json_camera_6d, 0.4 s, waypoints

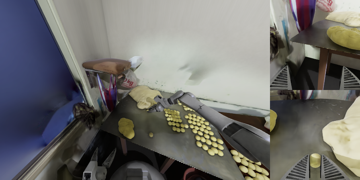R 141 212 778, -61 48 62, 39 -50 77, 25. L -204 425 537, 2 -14 99, 100 0 -2, 119. Base. Camera 647, 0 -84 -54
{"right": {"position": [0.141, 0.212, 0.778], "rotation": [-0.687, -0.717, -0.117, 0.391, -0.501, 0.772], "gripper": 0.025}, "left": {"position": [-0.204, 0.425, 0.537], "rotation": [-0.006, -0.990, -0.142, 1.000, -0.003, -0.017], "gripper": 0.119}, "base": [0.000, 0.000, 0.000]}

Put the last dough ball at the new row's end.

{"right": {"position": [0.161, 0.191, 0.758], "rotation": [-0.691, -0.714, -0.117, 0.393, -0.506, 0.768], "gripper": 0.024}, "left": {"position": [-0.204, 0.425, 0.537], "rotation": [-0.004, -0.990, -0.143, 1.000, -0.002, -0.016], "gripper": 0.119}, "base": [0.000, 0.000, 0.000]}
